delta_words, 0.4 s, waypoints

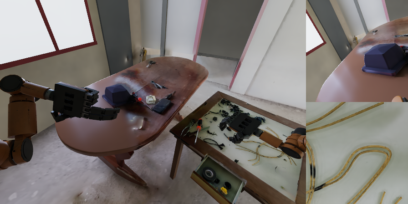R 527 714 597, 5 99 12, -1 12 -99, 66, tips -95 -71 152, -114 -138 154, -90 -157 152, -37 -90 41, -19 -109 35. L -307 434 544, 2 53 85, 95 -27 15, 151, tips -94 46 167, -183 208 115, -160 232 110, -37 91 42, -19 109 35. Base. Camera 739, 1 60 80, 100 -1 0

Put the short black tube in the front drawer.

R down 8 tipaway 0 close 1t500500500i500500500m500500500r500500500l500500500 L right 0 tipaway 0t500500500i500500500m500500500r500500500 B500500500
